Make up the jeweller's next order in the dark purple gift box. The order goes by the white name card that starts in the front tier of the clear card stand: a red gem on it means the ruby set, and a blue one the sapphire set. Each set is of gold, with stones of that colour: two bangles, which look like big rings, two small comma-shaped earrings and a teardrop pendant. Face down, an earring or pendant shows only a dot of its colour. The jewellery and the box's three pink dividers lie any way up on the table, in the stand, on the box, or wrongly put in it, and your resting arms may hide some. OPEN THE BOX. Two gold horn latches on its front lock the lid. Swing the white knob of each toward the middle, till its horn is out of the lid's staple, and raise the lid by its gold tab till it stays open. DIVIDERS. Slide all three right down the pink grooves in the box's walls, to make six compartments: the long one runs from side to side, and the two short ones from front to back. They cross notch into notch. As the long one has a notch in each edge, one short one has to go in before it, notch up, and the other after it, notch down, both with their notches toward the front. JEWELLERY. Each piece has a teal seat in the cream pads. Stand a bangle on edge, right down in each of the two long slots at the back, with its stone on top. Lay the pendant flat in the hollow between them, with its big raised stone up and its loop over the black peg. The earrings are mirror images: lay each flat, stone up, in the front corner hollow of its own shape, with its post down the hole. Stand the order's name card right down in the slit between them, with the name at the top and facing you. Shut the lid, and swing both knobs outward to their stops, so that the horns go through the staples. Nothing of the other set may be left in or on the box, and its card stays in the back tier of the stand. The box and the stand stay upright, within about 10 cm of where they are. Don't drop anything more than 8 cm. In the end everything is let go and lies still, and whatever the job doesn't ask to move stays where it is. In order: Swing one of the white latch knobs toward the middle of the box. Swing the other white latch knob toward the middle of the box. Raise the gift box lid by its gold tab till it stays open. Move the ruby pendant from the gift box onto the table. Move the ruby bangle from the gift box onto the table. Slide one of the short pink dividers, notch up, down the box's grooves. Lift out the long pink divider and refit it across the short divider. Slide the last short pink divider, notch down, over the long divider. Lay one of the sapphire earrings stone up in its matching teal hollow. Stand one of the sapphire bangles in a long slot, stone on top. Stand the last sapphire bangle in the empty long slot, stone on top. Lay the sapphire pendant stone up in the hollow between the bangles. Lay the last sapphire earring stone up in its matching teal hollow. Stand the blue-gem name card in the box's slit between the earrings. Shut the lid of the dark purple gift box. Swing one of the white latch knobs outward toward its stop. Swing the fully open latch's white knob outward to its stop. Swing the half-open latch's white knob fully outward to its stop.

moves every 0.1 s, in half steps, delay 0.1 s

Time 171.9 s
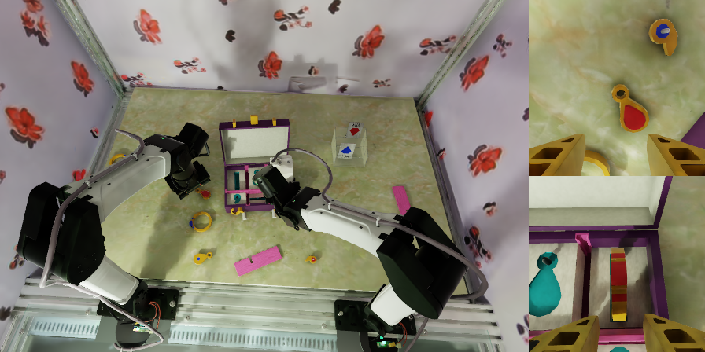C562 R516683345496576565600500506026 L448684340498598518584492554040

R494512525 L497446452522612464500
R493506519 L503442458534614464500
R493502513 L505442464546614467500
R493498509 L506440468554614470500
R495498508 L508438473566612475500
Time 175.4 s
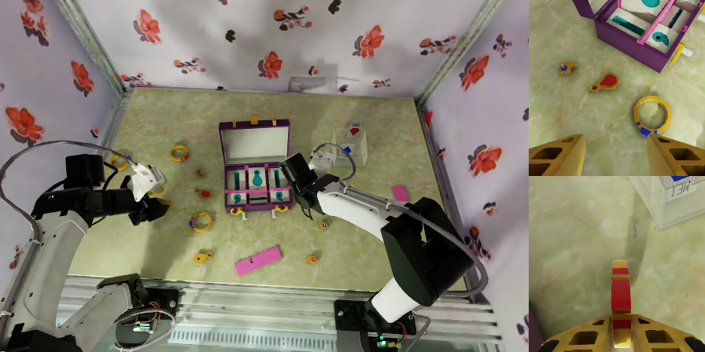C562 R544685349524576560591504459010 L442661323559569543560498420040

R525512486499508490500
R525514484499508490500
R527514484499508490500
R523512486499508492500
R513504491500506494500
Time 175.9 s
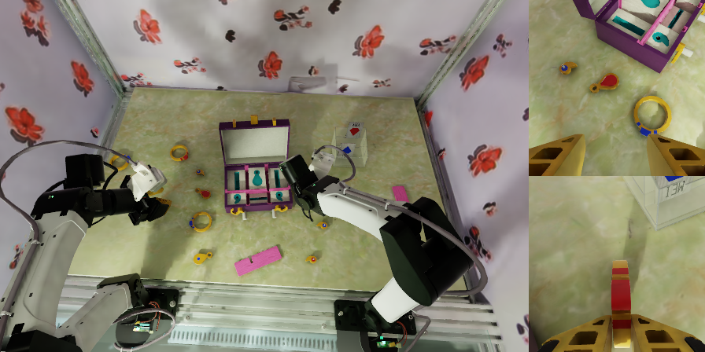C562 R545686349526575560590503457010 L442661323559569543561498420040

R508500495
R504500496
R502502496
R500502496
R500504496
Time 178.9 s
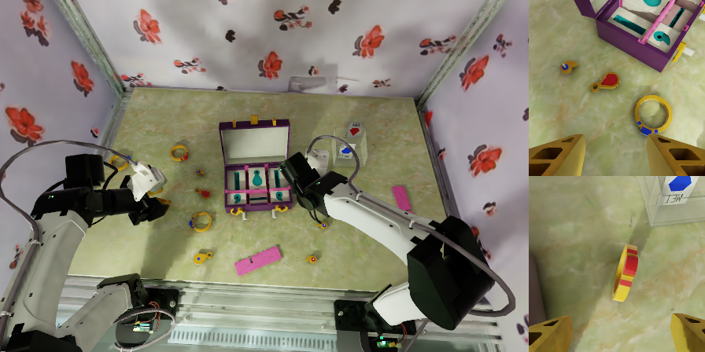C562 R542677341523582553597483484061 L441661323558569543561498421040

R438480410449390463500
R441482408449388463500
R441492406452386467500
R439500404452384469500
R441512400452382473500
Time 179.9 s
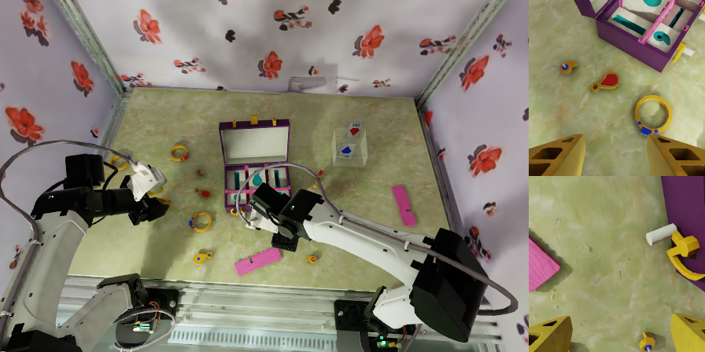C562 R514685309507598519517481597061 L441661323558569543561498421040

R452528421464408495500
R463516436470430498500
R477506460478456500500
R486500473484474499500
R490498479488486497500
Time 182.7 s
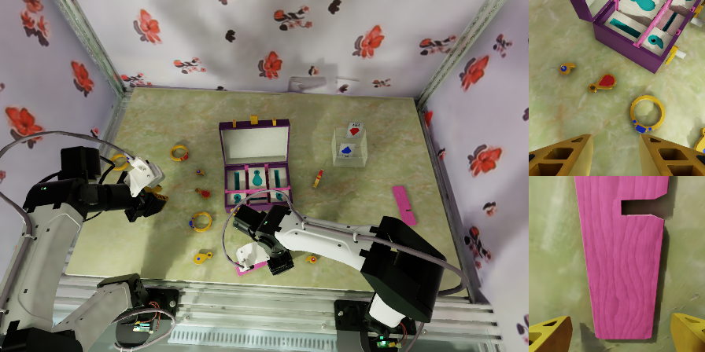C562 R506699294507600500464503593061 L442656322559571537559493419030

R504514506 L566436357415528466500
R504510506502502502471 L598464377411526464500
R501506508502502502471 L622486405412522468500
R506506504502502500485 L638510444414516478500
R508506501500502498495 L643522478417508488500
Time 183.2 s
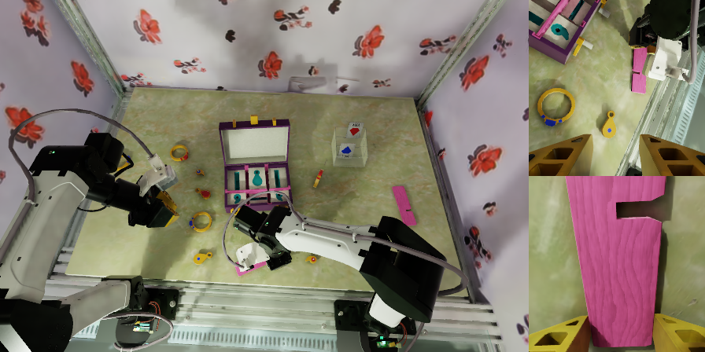C562 R505700294506600501465501593037 L457649306571570492539452422030

R508498501500502498495 L640528502426502499500
R508490501500502498495 L638530518434500505500
R508472501500500498505 L608518519450496504500
R506454502502500500500 L579510514462494503500
R499430510513494507500 L542498503474492500500
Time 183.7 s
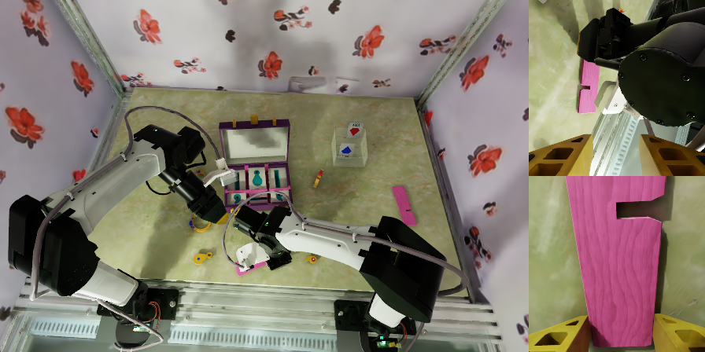C562 R505700294506600501464501593037 L483658306566563458536426444030

R489406521525486516500 L522494498482494497500
R473374542548478531500 L512494493486496497500
R462356559565472540500 L509494491488498497500
R457356567575472541500 L509496491488498497500
R455364569579474541500 L507496489488498495500
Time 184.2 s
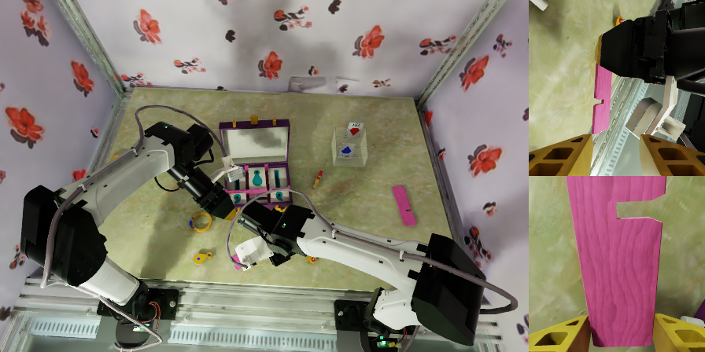C562 R502683299491598519457479588037 L485658308566562458538423448030

R462394559566482531500 L505498490490500497500
R467414550554488526500 L501498492492500499500
R474436536539494519500 L499500492
R480450525527498514500 L497500492
R483456517521500513500 L497500492
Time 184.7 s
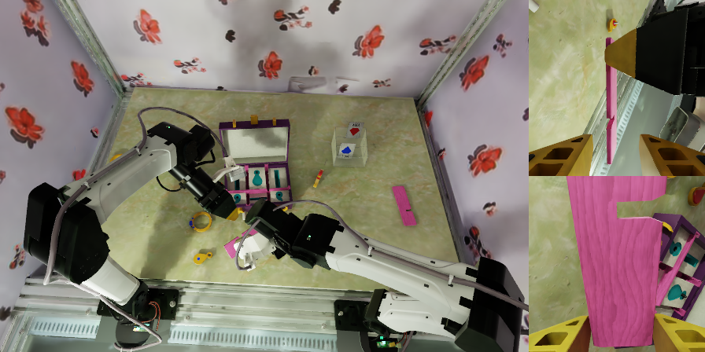C562 R498670306475586543453450572037 L487657308568559456537421451030

R485458515517500513500 L496500494
R487460513515500513500 L496500494
R487460511515500511500 L498502496
R491466509511502511500
R492476507509502507500
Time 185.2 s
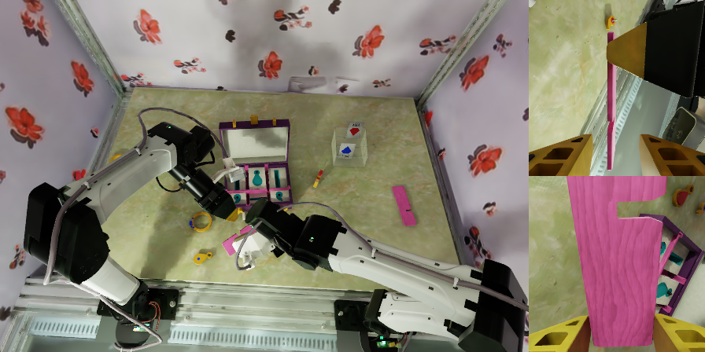C562 R497667307472583548454445569037 L487657307568558455537420453030

R496486504504502504500
R496494502
R498496500
R498496500
R498496500
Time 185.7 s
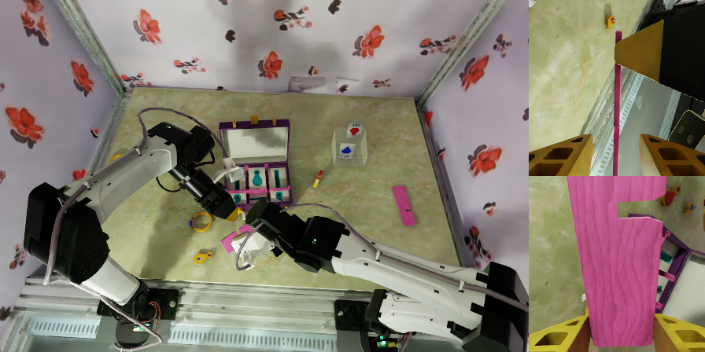C562 R496665308470581550455442568037 L487657307568558455537420453030

hold
hold
hold
R498496500
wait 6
L502502498
L504504496502498498500
L514508493
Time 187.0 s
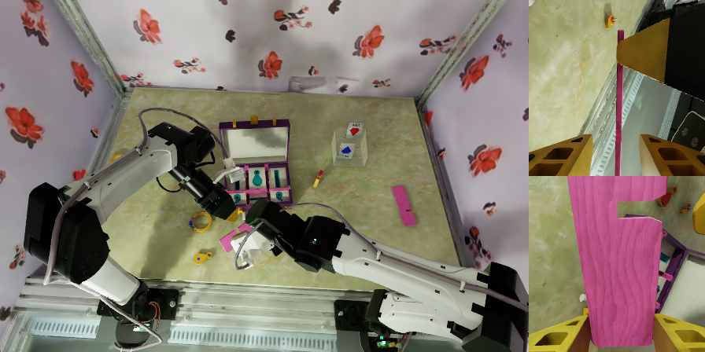C562 R496664308470581551456441568037 L487658307567558454537420453030

L522512492508496493500
L530508496511496491500
L534502500515494489500
L534492504515492487500
L532488506515492487500
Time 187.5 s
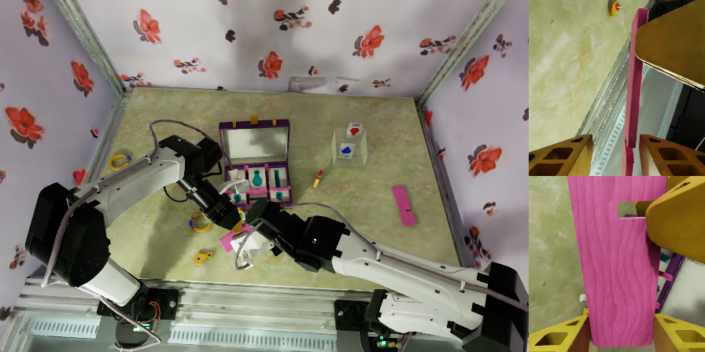C562 R496664308470581551456441568037 L489664302565559452539420455030

L527486510513494487500
L525484512513494487500
L519480513513496487500
L515478513511496487500
L513474513511496487500
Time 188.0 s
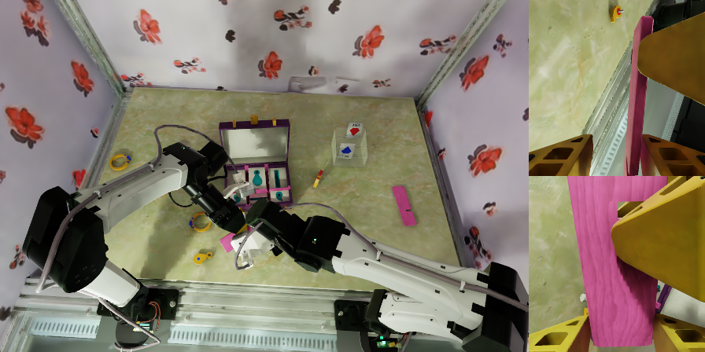C562 R496664308470581550456441568037 L492666301566559454540420455030

L511474511511496487500
L511474511511496487500
L511474511511496487500
L511476509509498489470
L507486508505498492470
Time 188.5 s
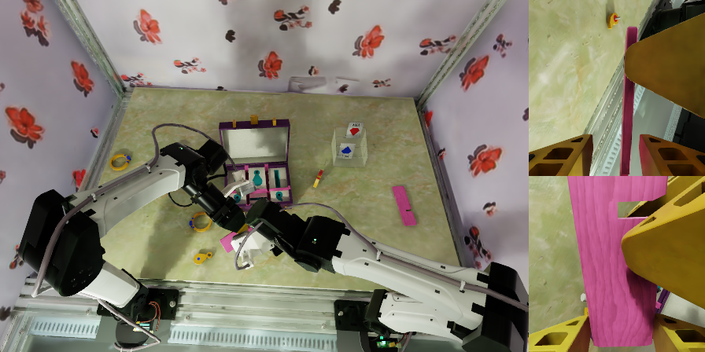C562 R496664308470581550456442568037 L492664302568559456538421452020

L504494506504500496490
L502498506
L502498504
L502498504
L502498504
L502498504
L502498504
L502498504
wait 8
R500502500500500500529
R500502500500500500529
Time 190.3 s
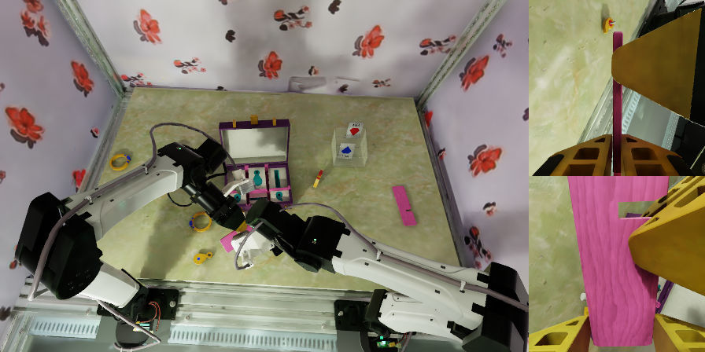C562 R496664308471581551455442568043 L493663302570558457536420451004

R500502500500500500517
L495502492494500504496
L493502490494500504496
L493502490494500504496
L493502492494500504496
L493502490494500504496
R504492494 L493502492494500504496
R509482489 L495502492
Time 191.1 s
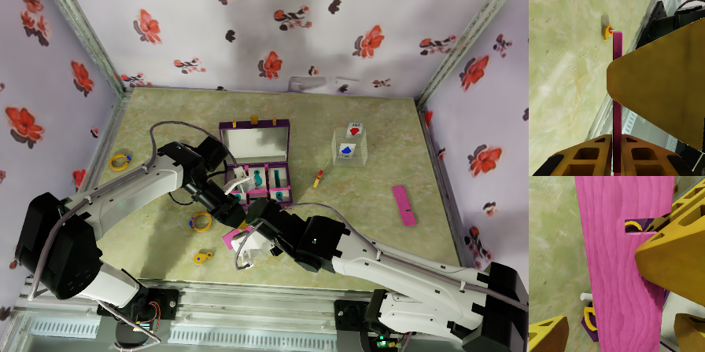C562 R496664308471581551455442568066 L494662303570558458535421450004

R519464481498500500500 L494506500
R530446476496502498500 L492510507498498500496
R549452511482514495500 L477514516506496498496
R563472546467524490500 L464520525514492497496
R566514584449536486460 L428518533536486493496
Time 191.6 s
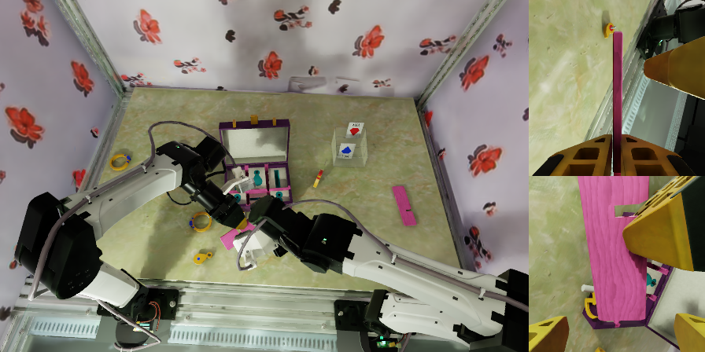C562 R499657308471582549458443571066 L492662304571558459536421450004

R561554598433540483460 L400514539558484492496
R512586585427536487476 L377506553582480496496
R473596570427534493495 L368508565594480503496
R440594554434534497500 L363516570595480515496
R429592551436536497500 L357522572594480527496
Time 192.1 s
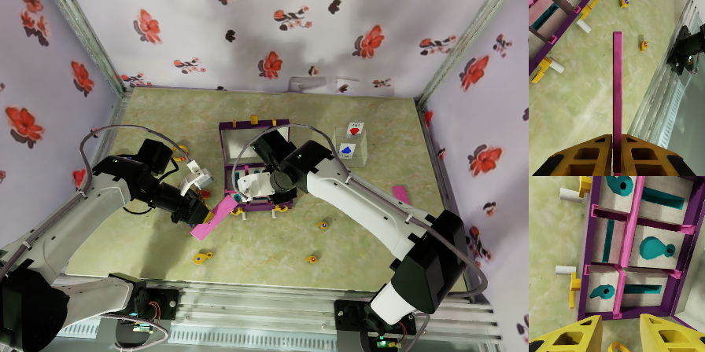C562 R501668334487596525478473594022 L470659311578562493542440432004

R452570533448534496500 L363522570587482538496
R479554516455528493500 L366520568581484544496
R511530487465520492500 L396520555563490542496
R519514479475512494500 L419520546547492537496
R524512474479508493500 L450520534530498526496
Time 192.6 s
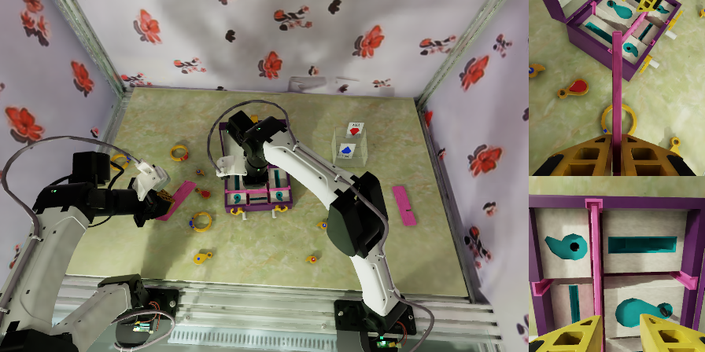C562 R489679344488599507493492599022 L446659319566567535559483421004

R523512480483504493500 L468518526519498519496
R523512482485504493500 L477516522513498515496
R521512484485502493500 L481516519511496511496
R519510489488502495500 L483516519509496511496
R514510493492502497500 L483516517509494509496
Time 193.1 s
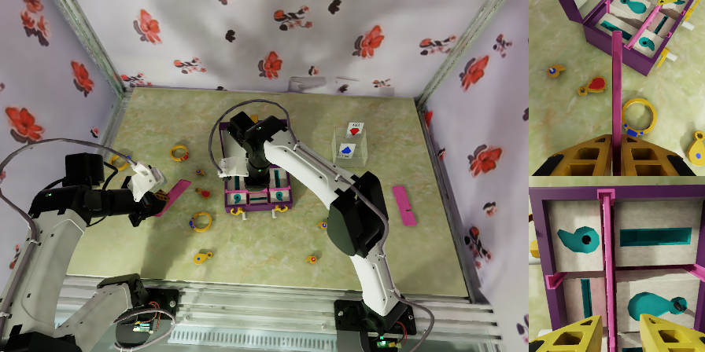C562 R491680342489599502495497600022 L443659321562568539559493419004

R508508493494500496500 L485512517507496508496
R502506496 L489506515506496506496
R500506498 L493500511504498504496
R498502500 L498500504
hold
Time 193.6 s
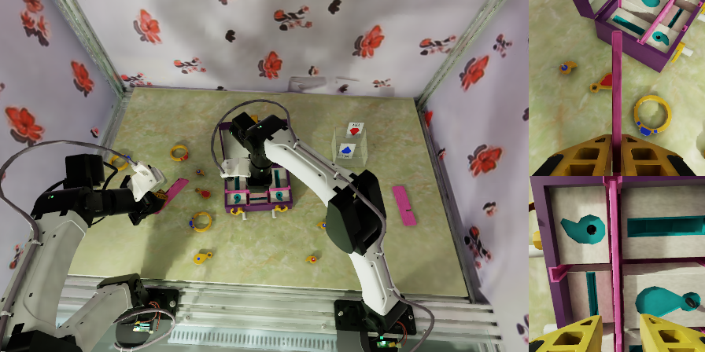C562 R493682341491600498496501600022 L442661323559569543560498420004

R496496500
hold
hold
hold
hold
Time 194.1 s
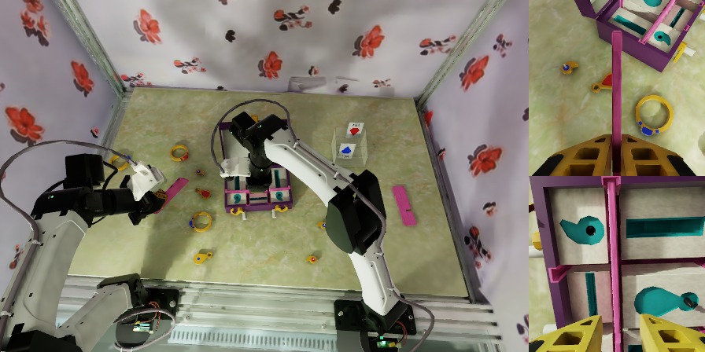C562 R492681341491600499496501600022 L441661323558569543561499420004

hold
R496504496
R493508492
R495512492498498498500
R495514492
R495514492
R495512492
R495512492
R495512492
R495514492
R495518492
R496528494
R496536498
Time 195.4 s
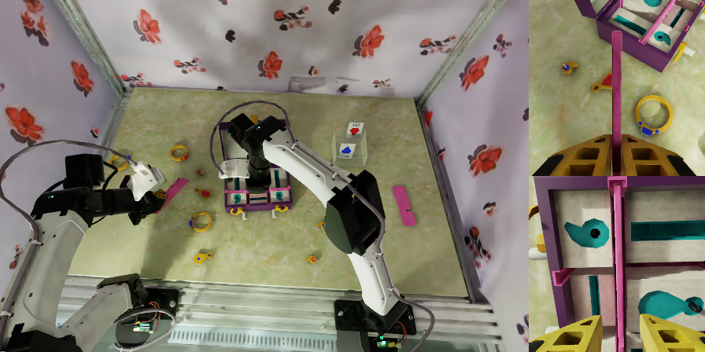C562 R492682340492600498495502600022 L441661323558569543561499421005

R494542502
R490542505
R488534507
R487524509
R489516509
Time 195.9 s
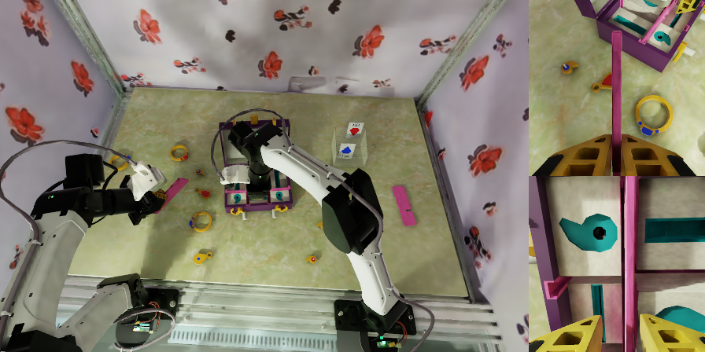C562 R492688339493600496495504600022 L441661323558569543561499421005

R490512507
R494510504
R494510504
R494510504
R494510504
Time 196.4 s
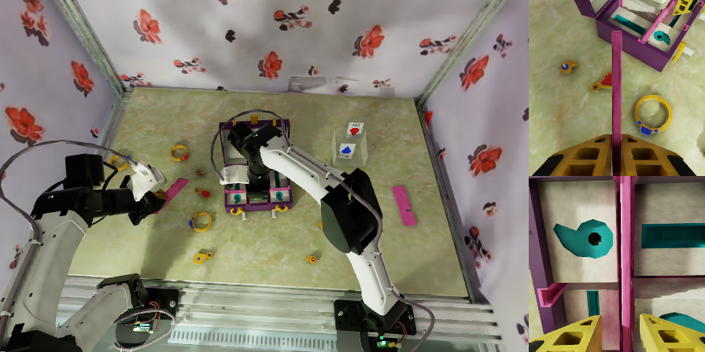C562 R492689340493600496495503600022 L441661323558569543561498421005

R496508502502502500478
R496506502502502500478
R498504500500500500494
hold
R500504496
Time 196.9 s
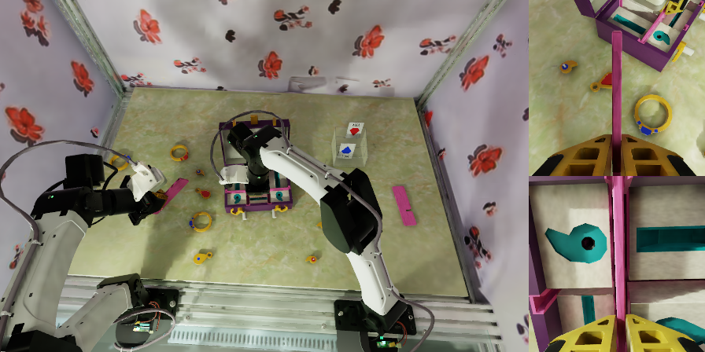C562 R491690340492600498496502600004 L441661323558569543561498421005

R502504496
R502502496
R500504496
R500496498
R500486498
R500464500 L508486503492496499496
R498444500 L518470505484494499496
R498422500 L535430512464480505496
R500406498 L545398519449466510496
R498416498 L550378523439450516496
R500430498 L545382515431434523496
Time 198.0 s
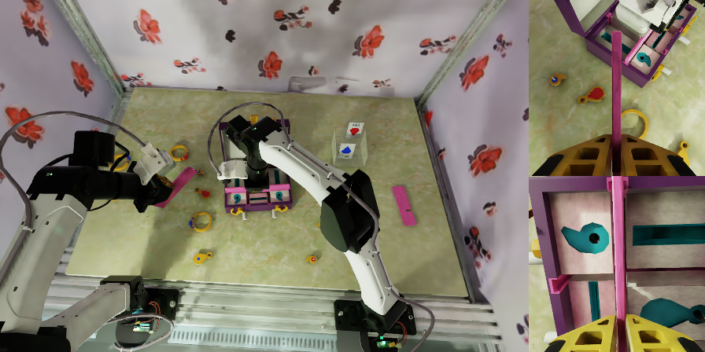C562 R491682340493600497496503600004 L450648326557574535563487424005

R520448499502500502497 L543422511434426529496
R544460497 L541460509440422532496
R599460487 L543532515450424536496
R641442484 L548580527462428537496
R689430475 L557614542478430536496
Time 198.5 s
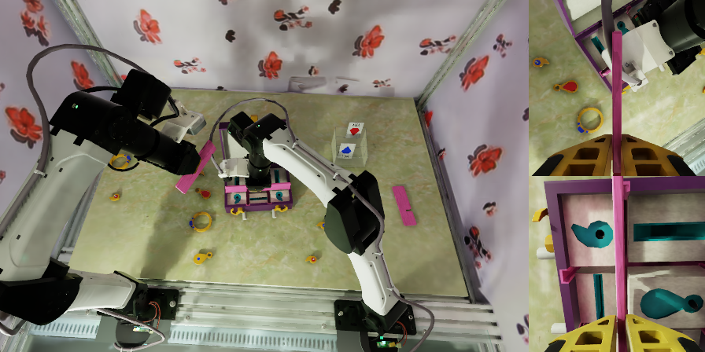C562 R492679339488599497494502600004 L467635330538590522586475455005

R735436475499508484497 L566622558492434533496
R735442481501506482497 L575626573506436530496
R693436480507496491497 L584624586516438525496
R641438478510490495497 L580616587523442520496
R605446479510488497497 L576608583527446518496
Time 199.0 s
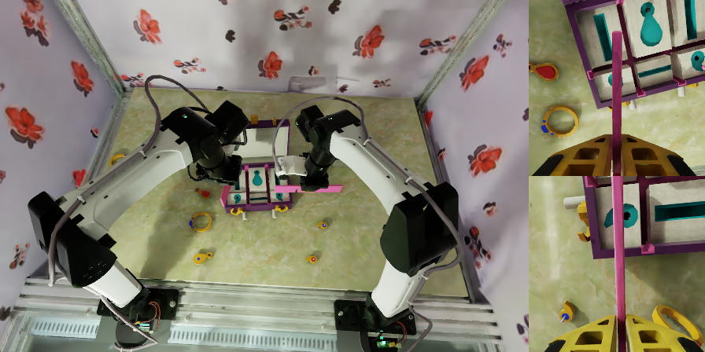C562 R530673336490599494501506600004 L482660334512598517599490486005

R565456483508490495497 L553588570527458512496
R541464483506490496497 L532574560525470508496
R527464486506494496497 L514550551522480504496
R527464486506496496497 L505540540520486505496
R525464486506498496497 L500530534517492507496
